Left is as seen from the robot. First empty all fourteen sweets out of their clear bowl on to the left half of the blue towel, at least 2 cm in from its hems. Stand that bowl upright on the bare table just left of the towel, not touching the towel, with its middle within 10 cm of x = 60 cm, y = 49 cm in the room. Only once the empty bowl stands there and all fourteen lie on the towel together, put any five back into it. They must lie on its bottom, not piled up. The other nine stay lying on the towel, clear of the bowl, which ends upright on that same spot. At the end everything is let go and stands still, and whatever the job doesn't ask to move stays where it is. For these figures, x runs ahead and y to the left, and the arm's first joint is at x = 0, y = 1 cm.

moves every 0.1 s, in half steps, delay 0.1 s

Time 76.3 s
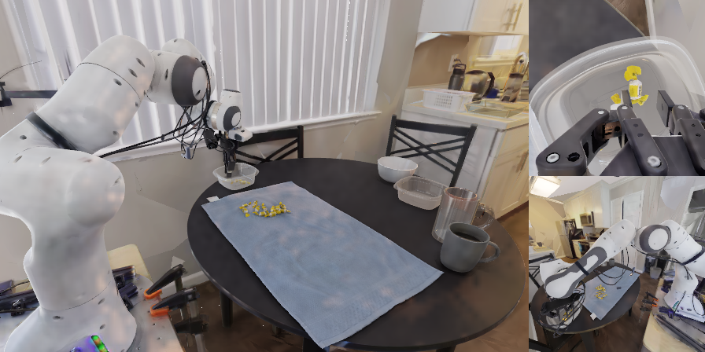C525 R464624530491599509467488594031e444515416

R532442386498432494500
R533476366497420493500
R532496360496414491500
R534502366500410489500
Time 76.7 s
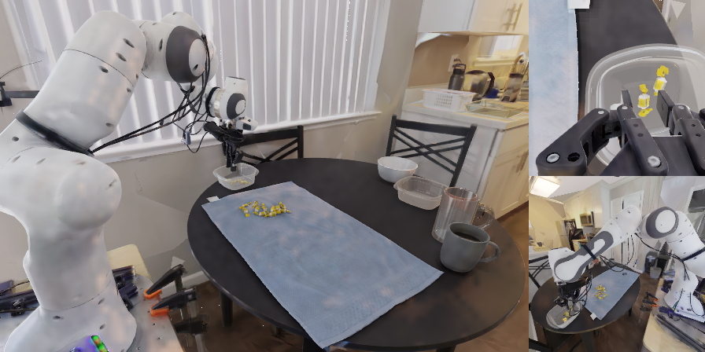C525 R469614516489599505439490579031e447502407

R535500372504410488500
R536496376504408490500
R537494377506408489500
R538490379506410489500
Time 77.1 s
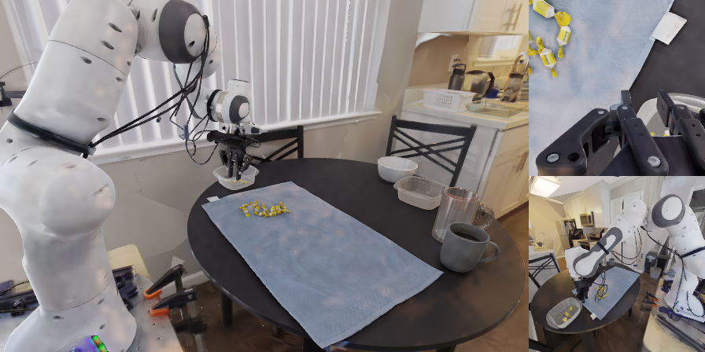C525 R474616497491600500411492545031e449493398

R539490383506410489500
R540488385506410489500
R539488387508410488500
R539500403508418488500
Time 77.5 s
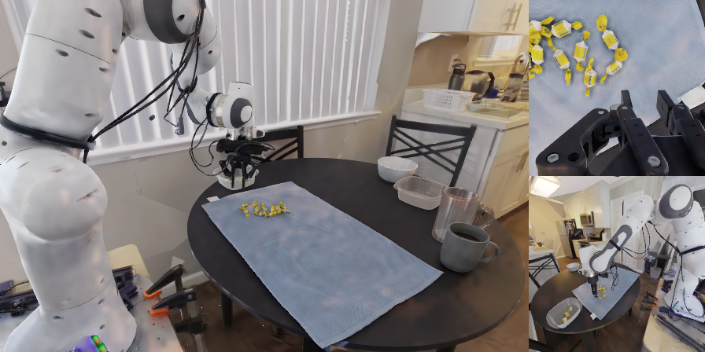C525 R480616476494600497400494496031e450484387

R535512415508426488500
R525532449507448491500
R517548478508466493500
R510536504506480493500
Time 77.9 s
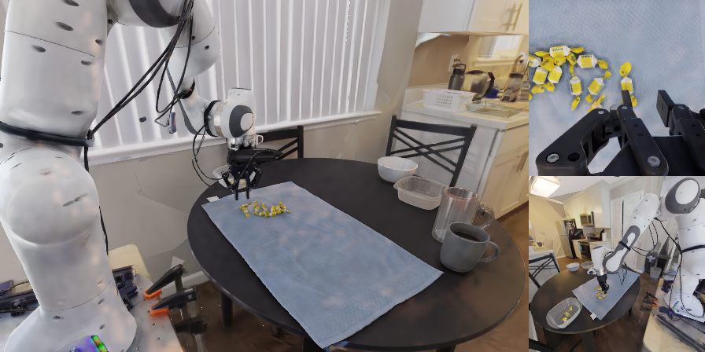C525 R483619463497600497405496469031e449480381

R511522522507488495500
R516510530507494495500
R518502534507496497500
R518502534507496495500
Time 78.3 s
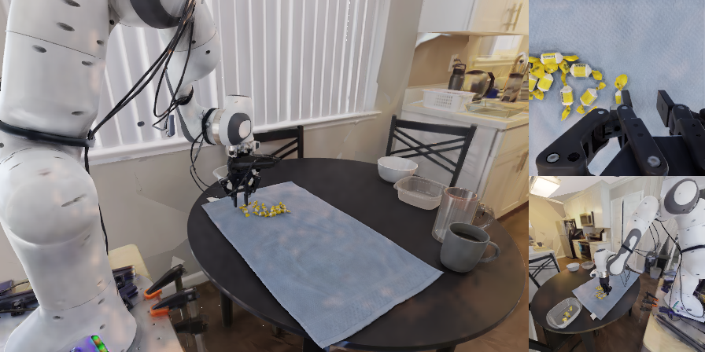C525 R482623461498600497407497464031e450481381

R518502534507496495500
R516502530506498498500
R513504523
R511504517
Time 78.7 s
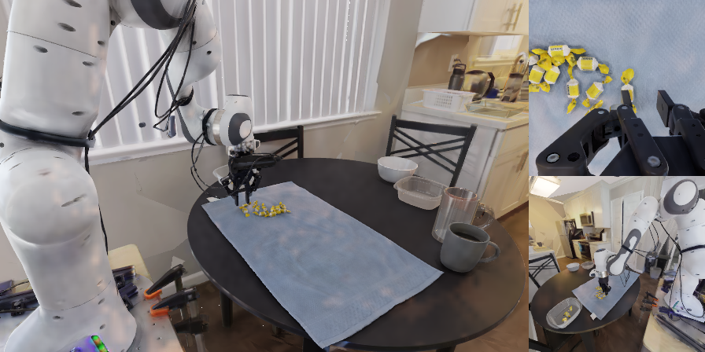C525 R483623463500600499407499463031e450481381

R506504510
R504502505
hold
hold
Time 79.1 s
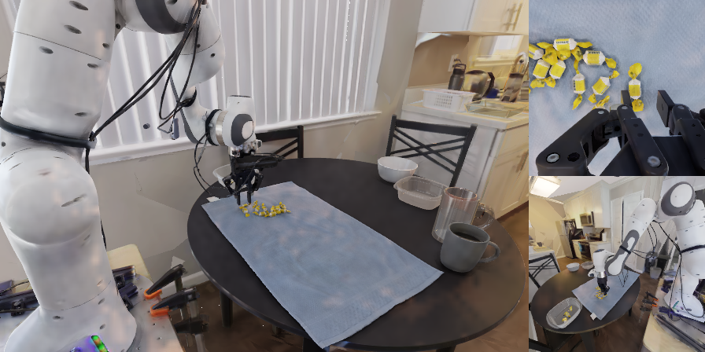C525 R484623465499600500407499463031e451482382

R499496496
R499496496
R499496496
R498496494
R499496496
R498496494
R498496494
R498496494
R498496494
R498496494
R498496494
R498498494
R498498494
R498500494
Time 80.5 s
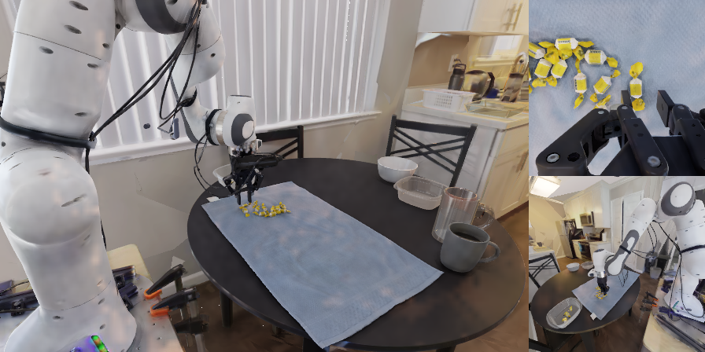C525 R485623465500600500407500463031e451482382

R498500494
hold
hold
hold
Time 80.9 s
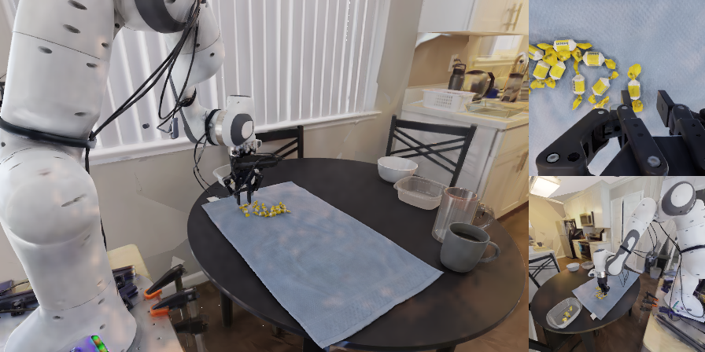C525 R484623465500600500407500463031e451482382

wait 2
R501504502500490500500
R501508502500480500500
R503512501500468500500
R503516503500462500500
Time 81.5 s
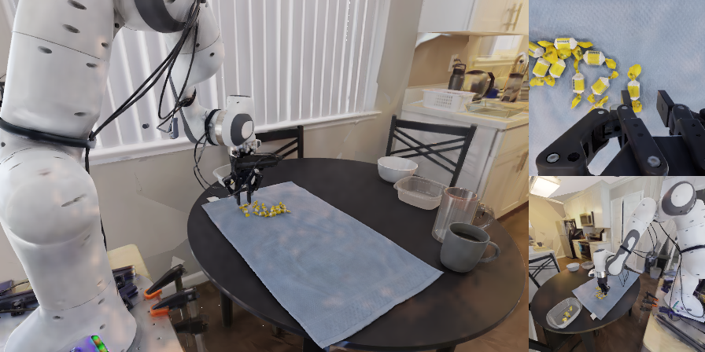C525 R484623464500600500409500458031e451482382

R503524503500460500500
R503532507500460500500
R501546508503472501500
R499560513503482503500
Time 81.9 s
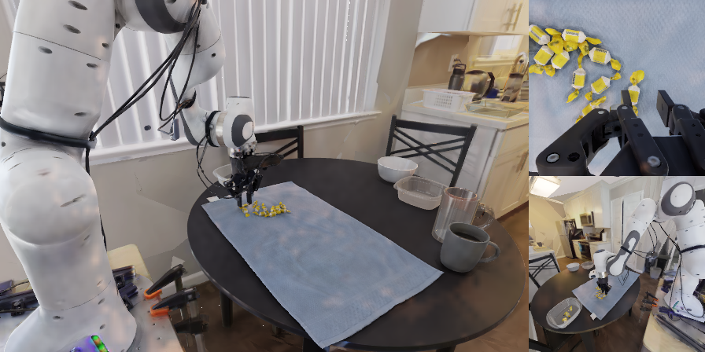C525 R485624463501600498418500442031e452482382

R500558517505490502500
R502554521505494502500
R504540522507496501500
R508528525507498501500
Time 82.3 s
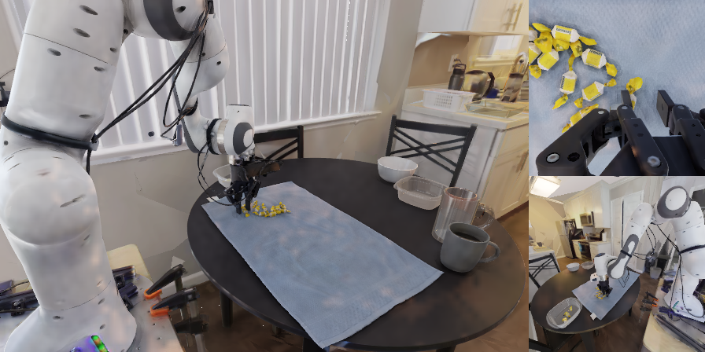C525 R484630462500600497421498438031e454484384

R509520527506498500500
R509516527506498500500
R509516527506498500500
R509516527506500500500
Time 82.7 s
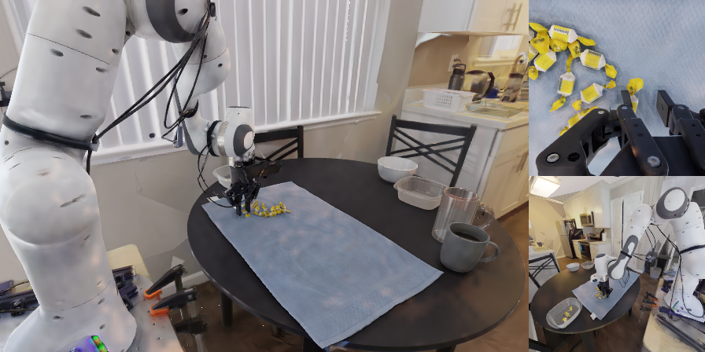C525 R484631462500600497422498438031e455485385

R507516523
R504514516
R504510509
R501502504
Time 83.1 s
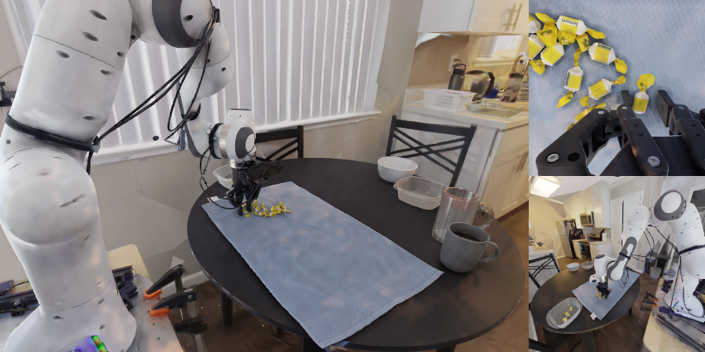C525 R485633465500600499422500437031e456487386

hold
R499496498
R499496496
R499496496
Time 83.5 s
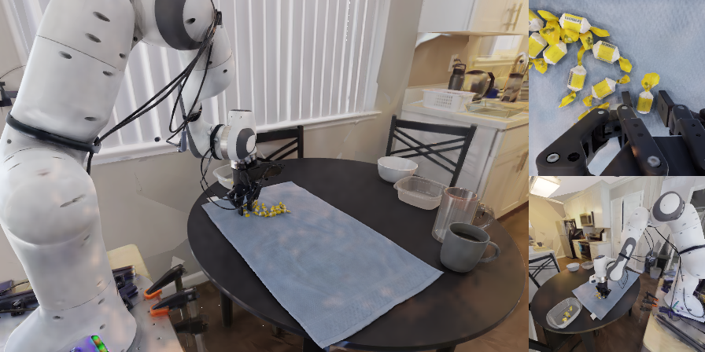C525 R485633465500600500422500437031e457488386

R499496496
R499496496
R499496496
R499496496
R499496496
R499496496
R499496496
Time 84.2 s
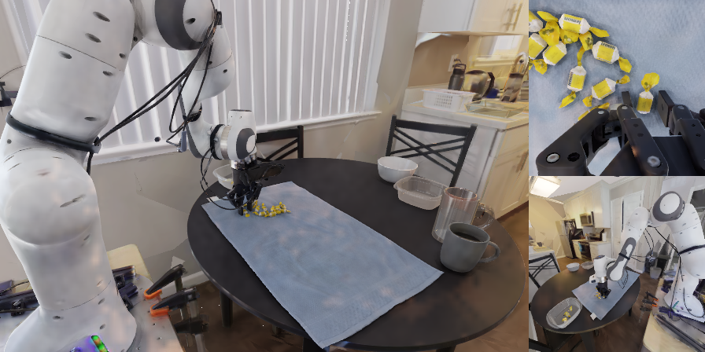C525 R485633465500600500422500438031e457488386

R499496496
R499496496
R499498496
R499498496
R496500495
R496500495
R497500497
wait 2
R500500500500500500469
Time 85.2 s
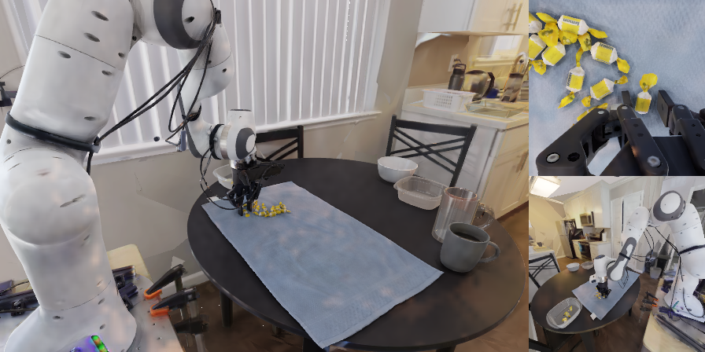C525 R485633465500600500422500438031e457487386

R500500500500500500469
R500500500500500500472
R500500500500500500482
R500500500500500500487
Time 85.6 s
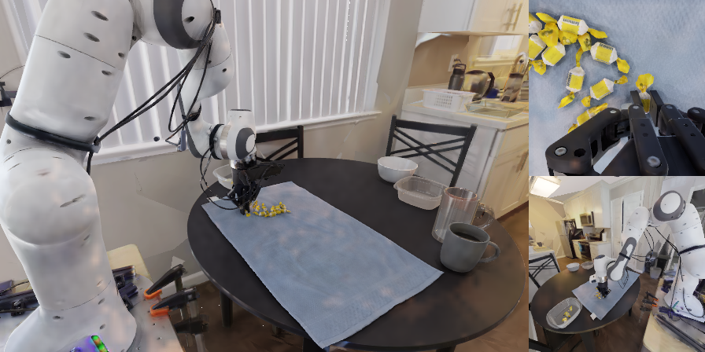C525 R485633465500600500422500438013e457487386

R500500500500500500487
R500500500500500500487
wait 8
R500470500
R500442500
R495402515501508502490
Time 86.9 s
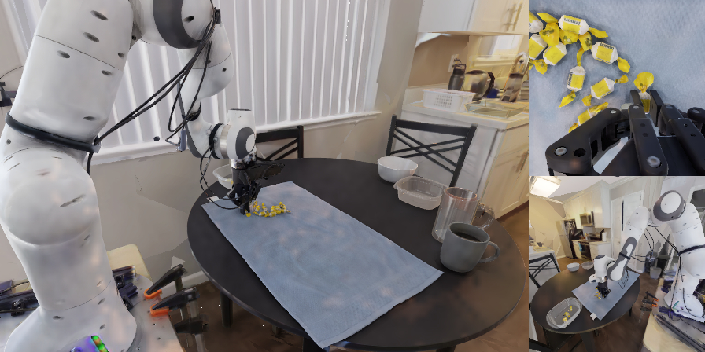C525 R485632465500600500422500438013e456486385

R490376530501518504490
R480394568504542505490
R473424605505562507490
R468464636507576508490
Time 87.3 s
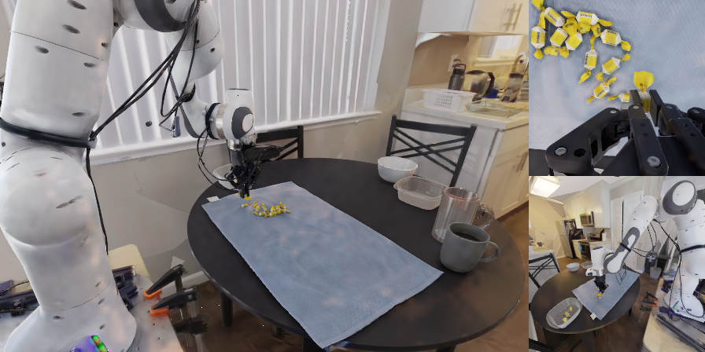C525 R484615472502600503413503451013e450482382

R464494652507582512490
R468514662508584514490
R475526668508586514490
R480530670508586514490
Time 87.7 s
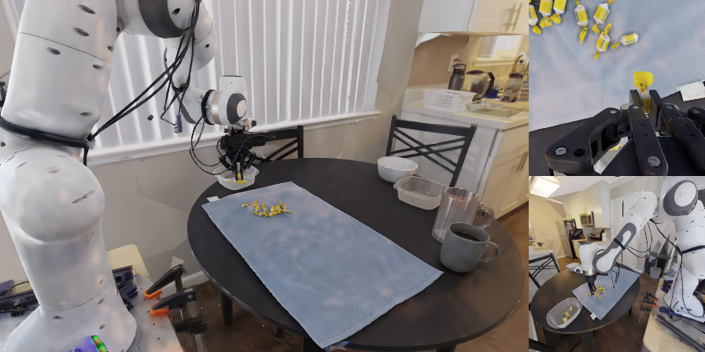C525 R478611489501600508401503485013e448484388

R480530672508586514490
R478530670507586512490
R478528670507588512490
R479536662504580511490
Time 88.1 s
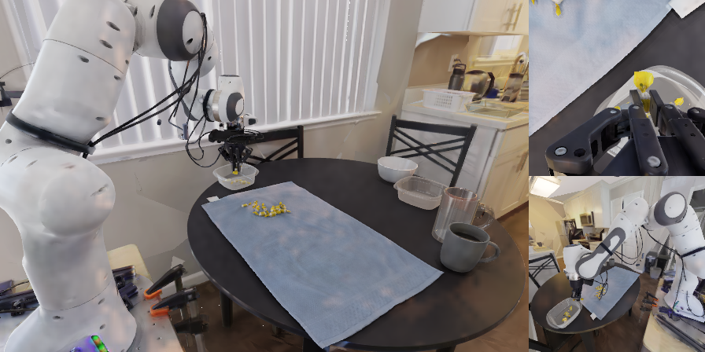C525 R475611511502599514404498529013e448494399

R481544652504572511490
R491574618501552508490
R498598591500534506490
R503612561498518505490
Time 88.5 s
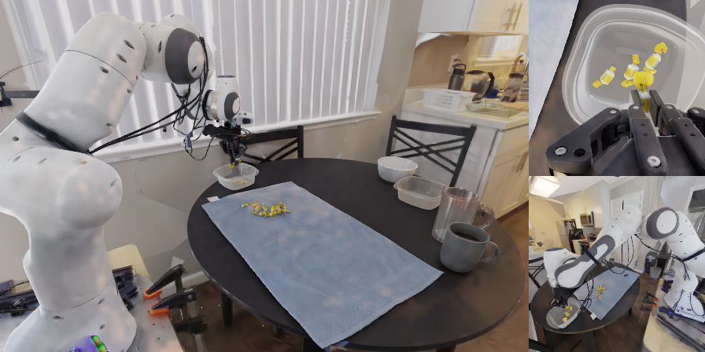C525 R471614529503599516420493559013e445506410

R507614545498510505490
R505594535499504503490
R503572529
R500548526
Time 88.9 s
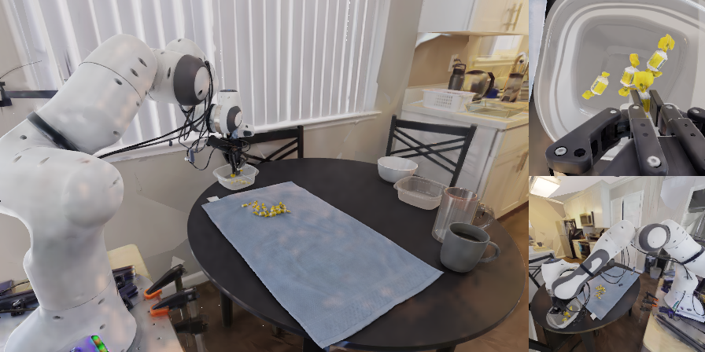C525 R472627533503599515423493564013e446517416

R498532522
R499524520
R498524516
R499524513
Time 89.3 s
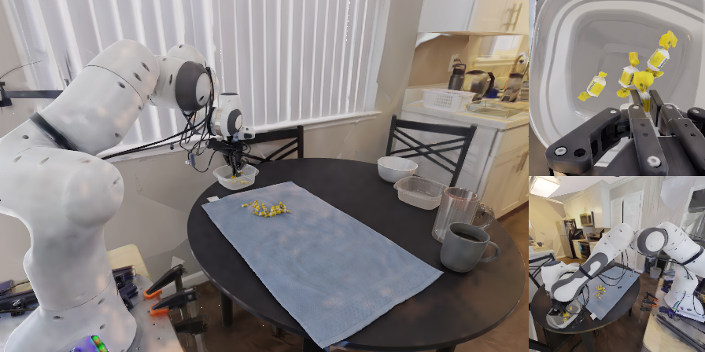C525 R472628535503599515423493564013e446520417

R498526512
R497526510
R497520508
R499510507
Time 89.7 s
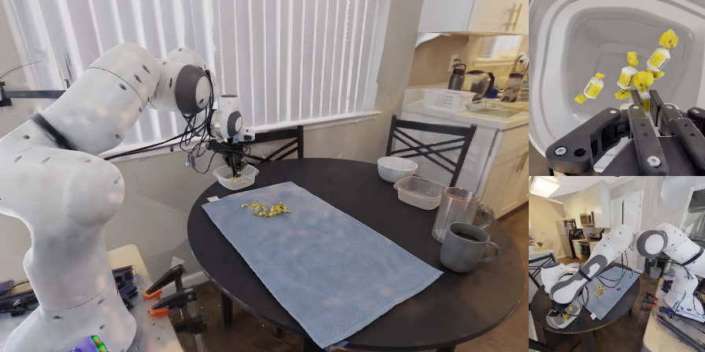C525 R472631536503599515424493564013e445522418

R501500504
R503494501
R501494497
R500496496
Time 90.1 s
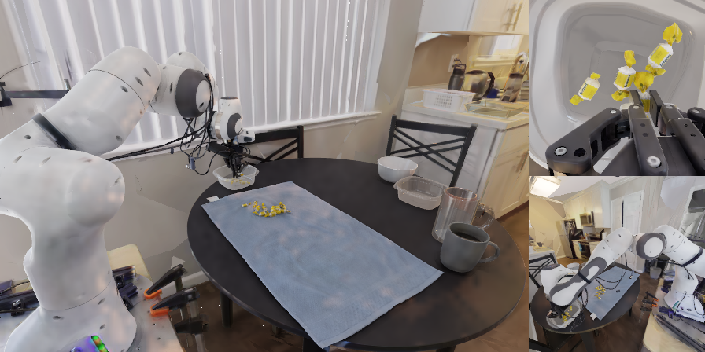C525 R472632537503599516424492564013e445524419

R500498494
R500498494
R500498494
R500498494
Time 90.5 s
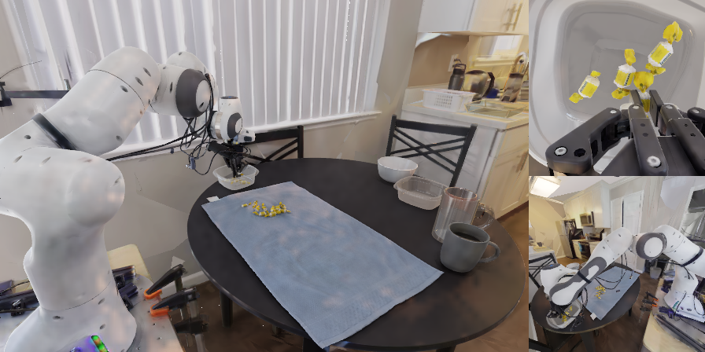C525 R472632537503599516423492564013e445524419

R500498494
R500498494
R500498494
R500498494
R498498494
R498498494
R496498495
R496498495
R496498495
R497498497
hold
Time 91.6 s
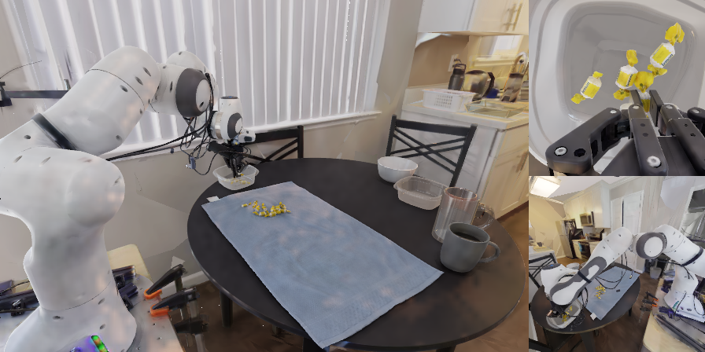C525 R472632536503599516423492564013e445523419

hold
hold
hold
hold
R500500500501500502518
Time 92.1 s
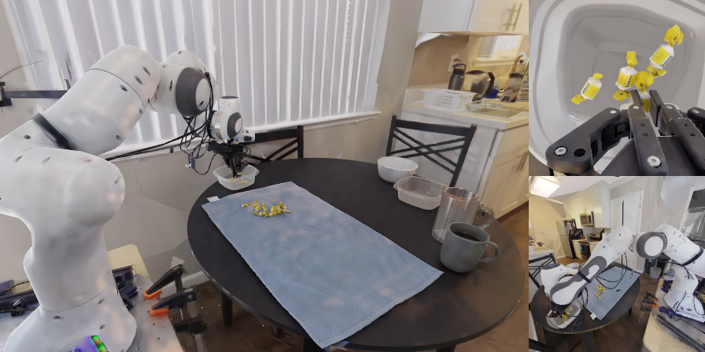C525 R472631536503599516423492563013e445523419

R500500500501502502518
R500468496500500500517
R501438491500500500509
R503406460498502501500
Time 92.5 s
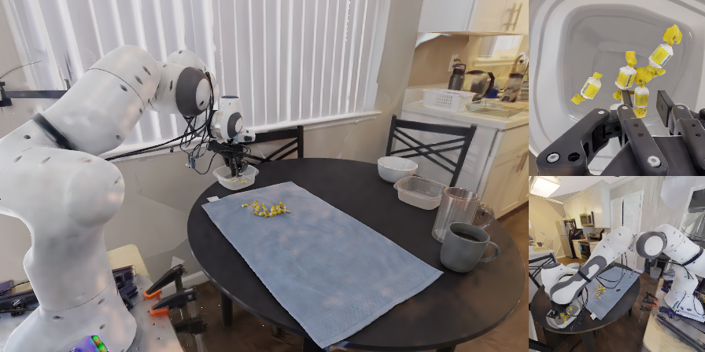C525 R472630536502599516423492564031e445521418

R506386429494506502500
R518410372490512502500
R526442328486518503500
R532474295484522504500
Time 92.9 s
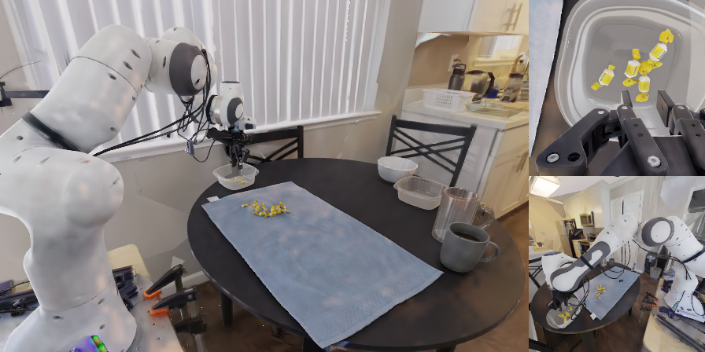C525 R475615526502599513426493567031e445507410

R533492282486526503500
R536496283487526501500
R536494289491528499500
R530502318493526499500
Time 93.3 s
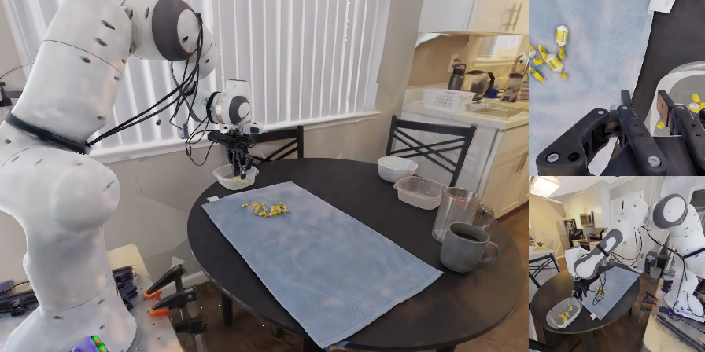C525 R480616498499600503432497573031e446492399

R527512347497524497500
R518532405500516496500
R510552451505512496500
R507542491507508495500
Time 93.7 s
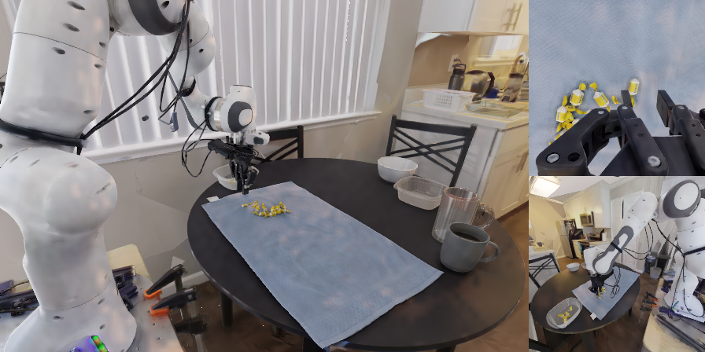C525 R483619473498600496439501579031e444484389

R510526513509506494500
R515512526509506494500
R517504532509506494500
R517502532509506494500
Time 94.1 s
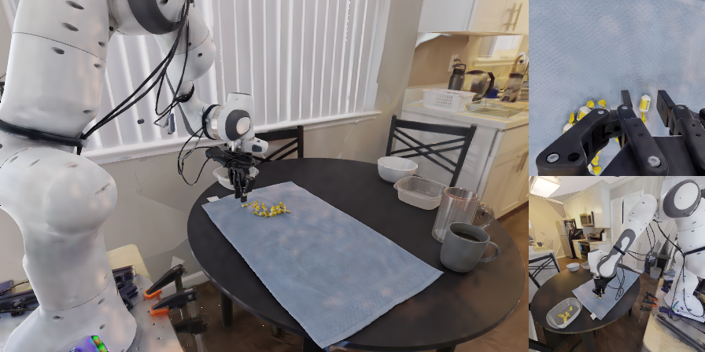C525 R482623470498600496439501579031e445483389

R517502532509506494500
R515504526505506496500
R512506519
R508506514
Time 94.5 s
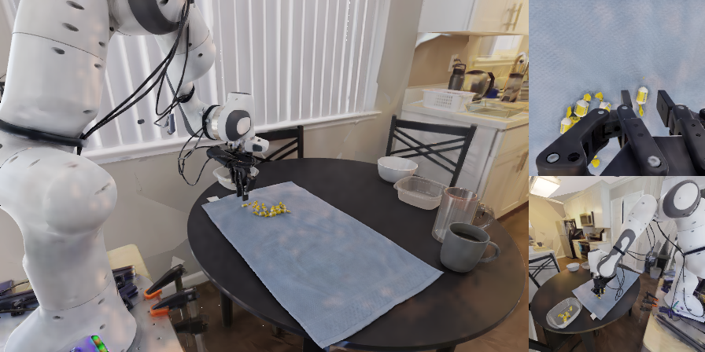C525 R483622472499600499441500581031e445484389

R505504513
R504502509
R501500504
hold
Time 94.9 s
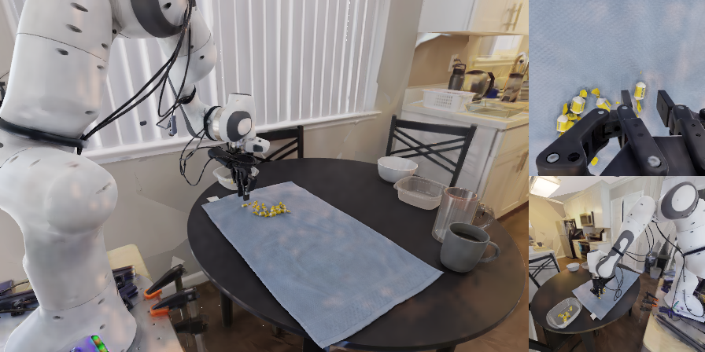C525 R484623474500600500442500581031e445485390

hold
R500498496
R500498496
R499498496
R499498496
R499498496
R499498496
R499498496
R499498496
R499498496
R499498496
R499498496
hold
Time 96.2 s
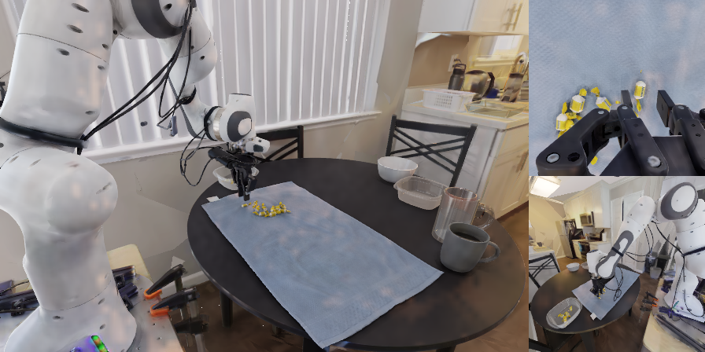C525 R484623474500600500441500581031e445485391

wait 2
R498516501502506499500
R498536501502514499500
R497550503502518499500
R498562505502518499500
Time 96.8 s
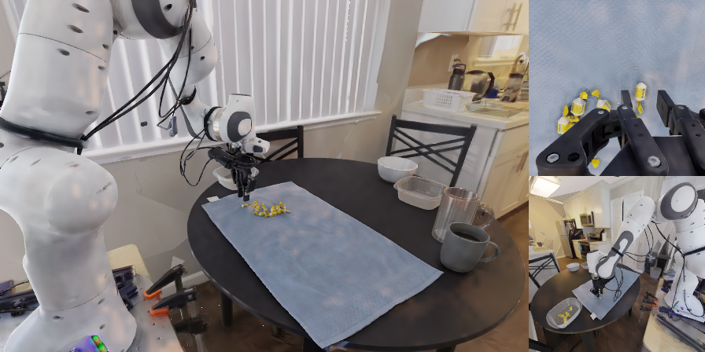C525 R484624473500600499444501583031e445485391

R501558508504512499500
R504550511504508499500
R508536514506504498500
R509522516506504498500
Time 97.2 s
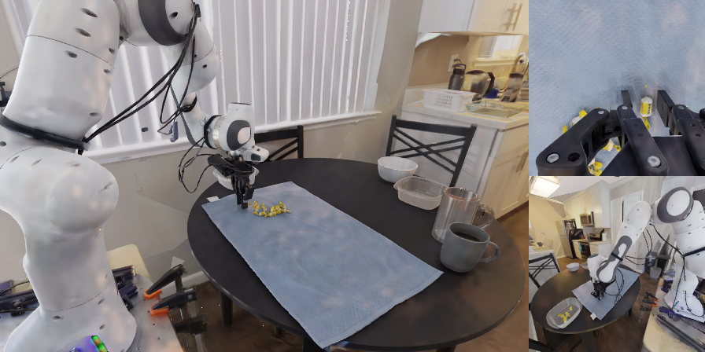C525 R482631472499600497449502586031e446488394

R509516518507502497500
R507512517507502497500
R507512517506502498500
R506512515506502498500
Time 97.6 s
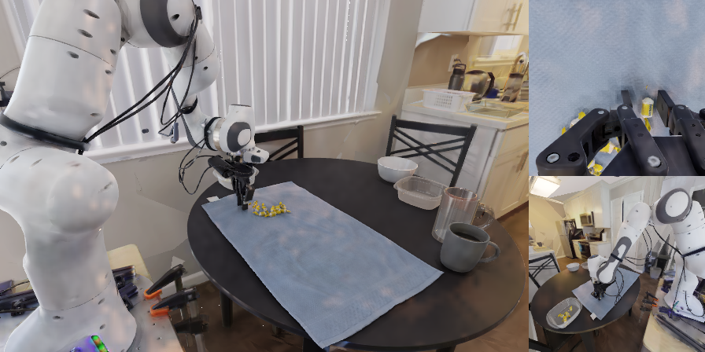C525 R483631472499600498450502586031e447489395

R505512513
R504510509
R502506506
hold
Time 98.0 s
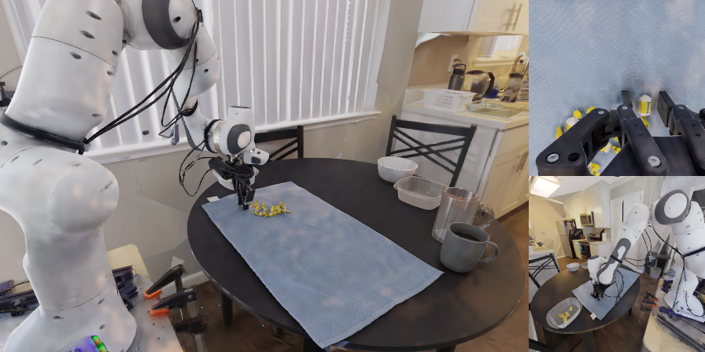C525 R483633474500600499450501587031e447489395

hold
hold
hold
hold
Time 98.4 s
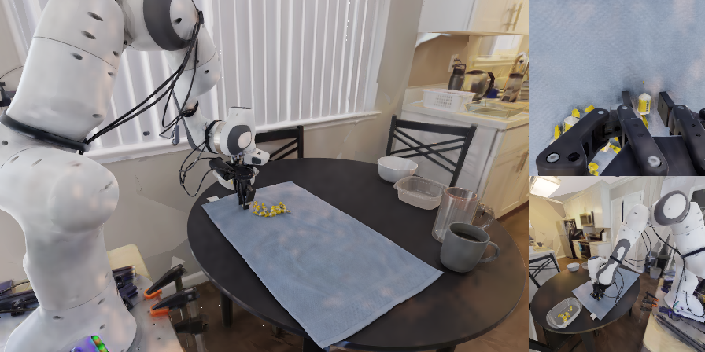C525 R484633474500600500450500587031e447490396

R497498497
hold
hold
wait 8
R499498496500498500469
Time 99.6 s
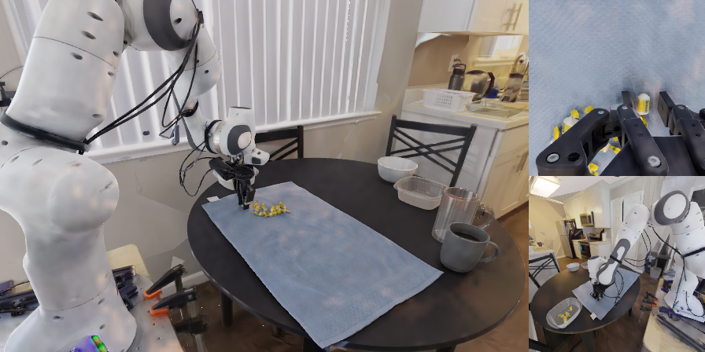C525 R484633474500600500451500587031e447490396

R499498496500498500469
R499498496500498500472
R499498496500498500482
R499498496500498500489
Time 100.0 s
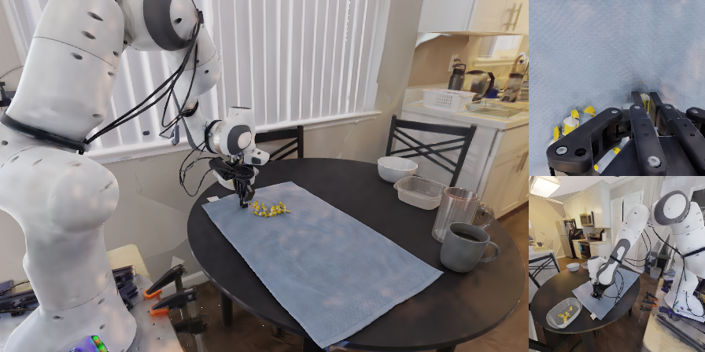C525 R484633474500600500451500587011e447490396

R499498496500498500489
R499498498500498500489
hold
hold
hold
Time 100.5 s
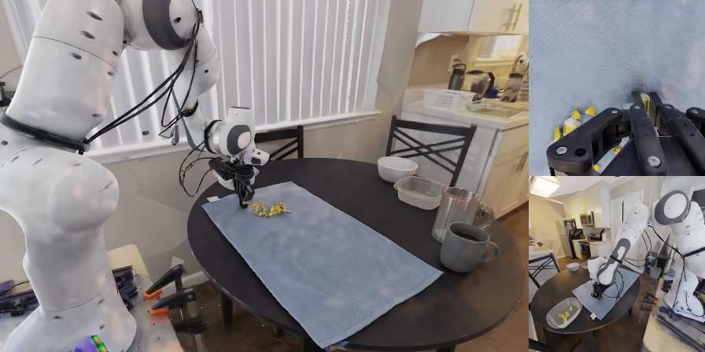C525 R483633474500600500450500587011e447490396

hold
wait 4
R500470500
R500440500
R493404520498496501490
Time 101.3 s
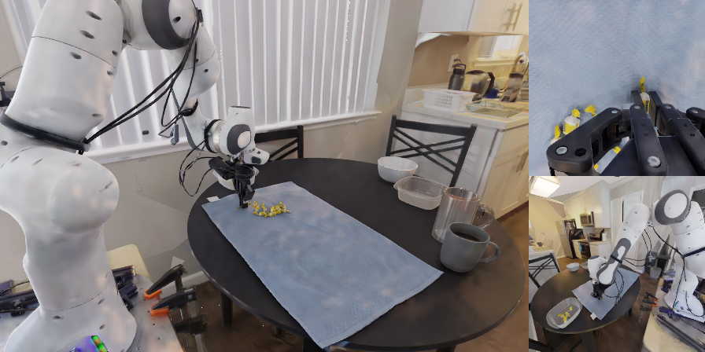C525 R484632474500600500450500586011e446489395

R484376536496492501490
R466396587495480504490
R455426634493472503490
R447468670491464504490
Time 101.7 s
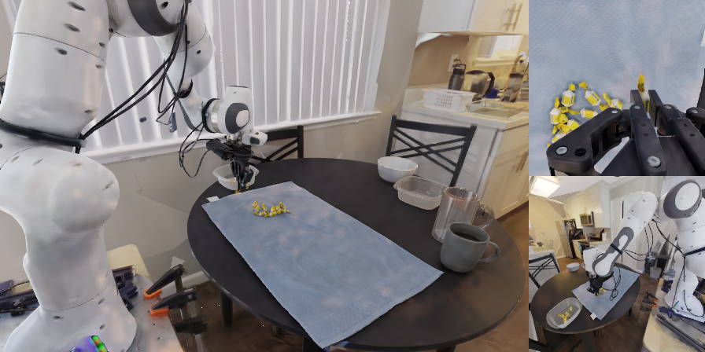C525 R481616480500600500445500583011e443485392

R447502691491462504490
R460532691490462502490
R472550683490466502490
R491580639489474500490
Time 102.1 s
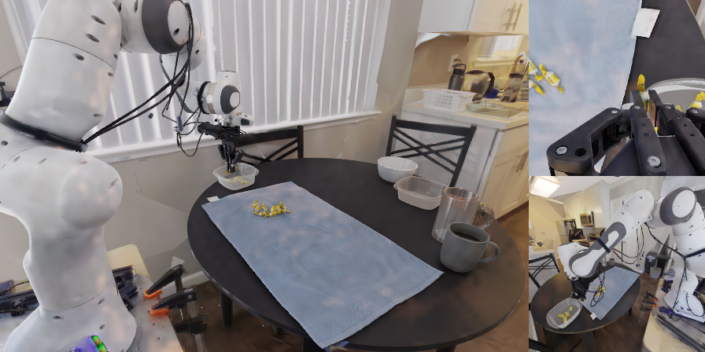C525 R470610504498600498430501571011e442493401

R505602599491484499490
R517614558493492499490
R520612533
R521588520
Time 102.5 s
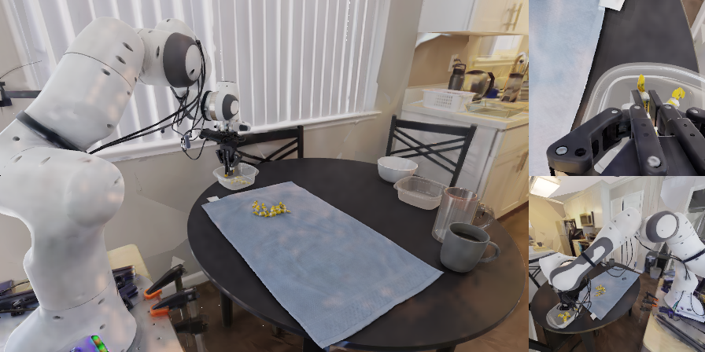C525 R467621516498600494424502565011e443508412

R518566519
R518542519
R518526519
R518520519
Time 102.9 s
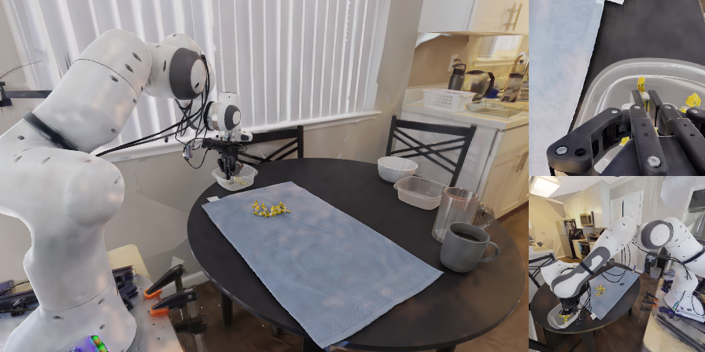C525 R467629516497600492424503564011e444513415

R517518517
R517518515
R517520515
R514520514
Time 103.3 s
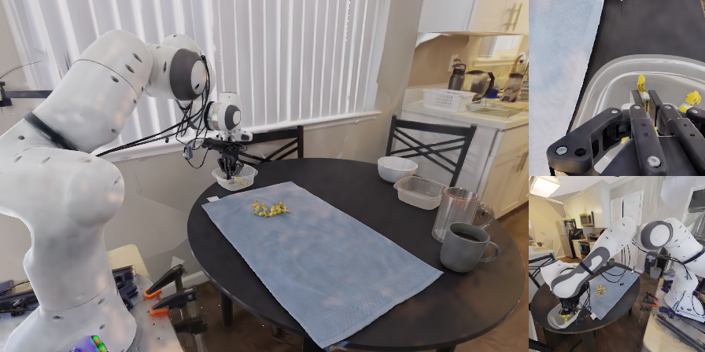C525 R468629517498600492423503564011e444514415

R511516511
R506510509
R504502505
hold
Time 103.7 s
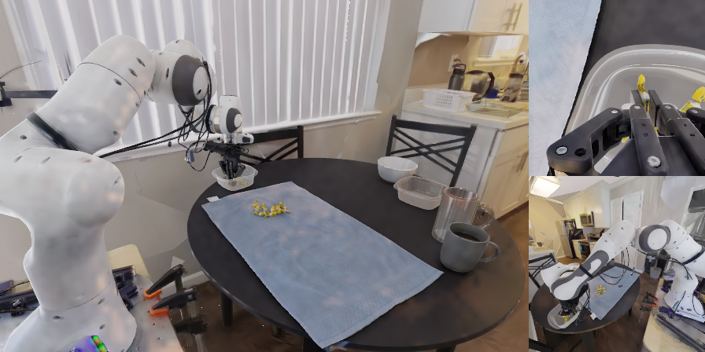C525 R469632518499600493423504564011e445517416

R499494498
R499496496
R498496494
R498498494
